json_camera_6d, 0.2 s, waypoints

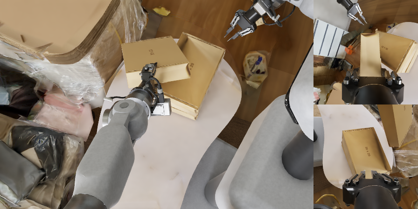R 266 -251 1180, -45 40 80, -69 -73 -3, 18. L 0 -104 1008, 24 -49 84, 12 87 47, 56. Camera 1352, 0 -33 -95
{"right": {"position": [0.266, -0.251, 1.180], "rotation": [-0.568, 0.561, -0.603, -0.688, -0.725, -0.027], "gripper": 0.018}, "left": {"position": [0.000, -0.104, 1.008], "rotation": [0.964, 0.016, -0.265, 0.116, 0.873, 0.473], "gripper": 0.056}}

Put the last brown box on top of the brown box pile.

{"right": {"position": [0.266, -0.251, 1.180], "rotation": [-0.566, 0.561, -0.604, -0.689, -0.725, -0.028], "gripper": 0.018}, "left": {"position": [0.025, -0.097, 1.046], "rotation": [0.915, 0.252, -0.315, -0.014, 0.801, 0.598], "gripper": 0.015}}
